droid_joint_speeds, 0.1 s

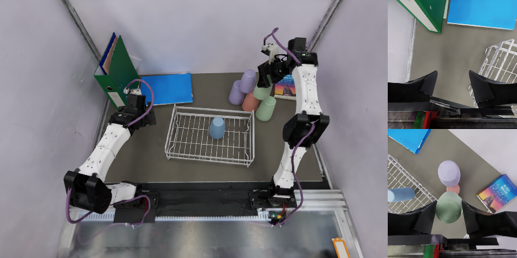R joints -6 119 130 -68 -29 -34, 486 -288 244, 52 45 -73, 61 -79 -5, 67. L joints -14 71 62 -41 -21 -19, 315 282 182, 65 21 -73, 25 -97 -6, 86. Camera -163 8 944, 49 4 -87, 0 -100 -4

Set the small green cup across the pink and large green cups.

[-0.01, -0.01, -0.12, 0.12, 0.00, -0.01, 0.53, 0.00, 0.00, 0.00, 0.00, 0.00, 0.00, 0.00]
